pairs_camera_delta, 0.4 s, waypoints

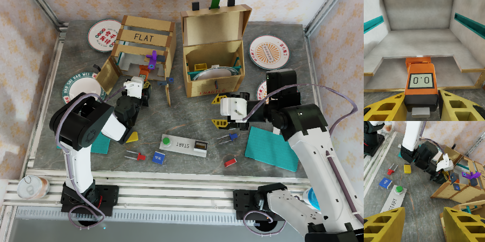R 96 -25 627, -87 -1 49, 0 -100 -1, 43. L -163 -155 898, 18 -85 50, 98 18 -5, 34. Camera 844, -1 -32 -95

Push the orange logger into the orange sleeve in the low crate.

R: position x=+0 y=+0 z=+0 rotation rx=-0.1 ry=+0.0 rz=+0.0 grip=-1 | L: position x=-7 y=+4 z=+15 rotation rx=-2.3 ry=-0.7 rz=-1.2 grip=-34
